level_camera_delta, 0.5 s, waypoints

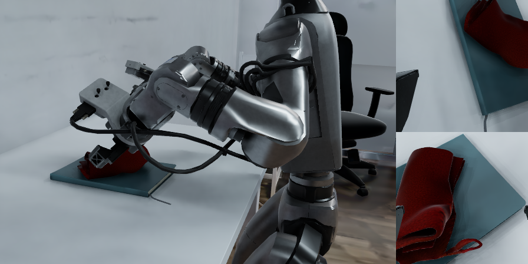R -148 225 864, -64 58 -50, -61 1 80, 80. L -134 216 640, -47 57 67, 54 -42 73, 81. Camera 334, 1 28 96, 100 -3 0

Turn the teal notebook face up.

done
